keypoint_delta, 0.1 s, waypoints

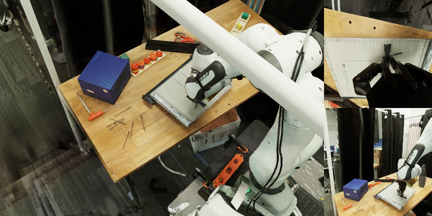R 153 1177 796, 2 100 1, -71 2 -70, 14. Camera 1234, -1 84 54, 100 1 0

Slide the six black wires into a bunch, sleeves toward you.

R515515520494501494500500500
